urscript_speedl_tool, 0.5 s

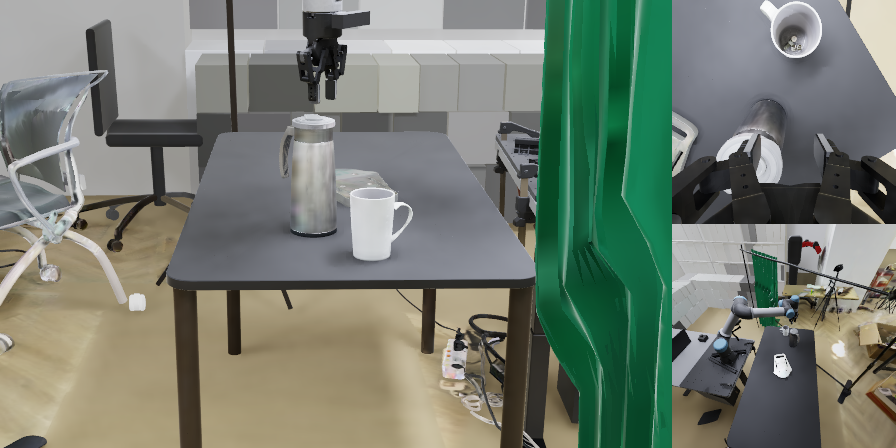R -24 313 1851, 1 100 1, -56 1 -83, 47. Camera 614, 0 30 95, 100 -1 0

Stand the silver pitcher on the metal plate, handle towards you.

speedl(in_tool([-0.183, -0.080, 0.001, 0.00, 0.00, 0.00]), a=5)
rq_move(114)
